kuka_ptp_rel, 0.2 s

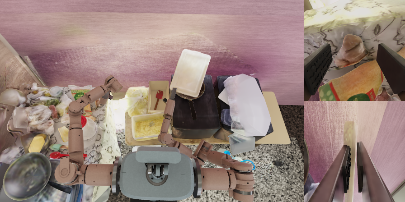R joints -68 104 31 -92 -86 74 -24, 553 -109 471, 94 -23 24, -23 9 97, 7. L joints -2 77 20 -54 -87 87 54, 575 420 251, 1 34 -94, -100 8 2, 59. Camera -94 19 1506, 48 2 -88, 3 -100 0

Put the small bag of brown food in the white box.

R: GRIP(0.0)
L: PTP_REL {A1 1.09, A2 -0.07, A3 0.33, A4 0.69, A5 0.42, A6 -1.24, A7 0.14}
L: GRIP(60.0)
